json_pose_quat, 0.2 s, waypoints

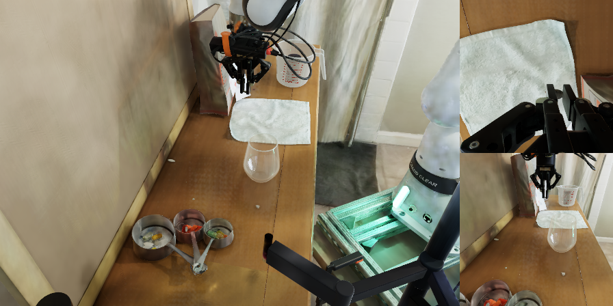R 416 293 127, 2 -1 -100, 69 73 1, 13. Camera -415 715 680, 70 -32 -64, -41 -91 0
{"arm": {"position": [0.416, 0.293, 0.127], "rotation": [0.011, 0.370, 0.929, 0.000], "gripper": 0.013}}

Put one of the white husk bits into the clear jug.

{"arm": {"position": [0.425, 0.257, 0.146], "rotation": [0.003, 0.365, 0.931, 0.000], "gripper": 0.000}}
